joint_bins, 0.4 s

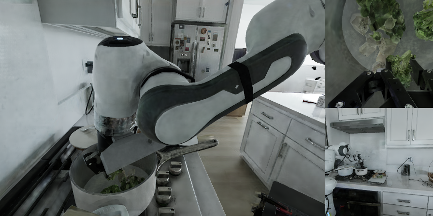R joints 33 18 8 -101 -18 127 57, 548 405 87, 25 -5 -97, 14 99 -1, 32. Camera 225 584 408, 61 -71 -35, -75 -66 5

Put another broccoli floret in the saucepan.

128 132 127 127 127 133 128 36
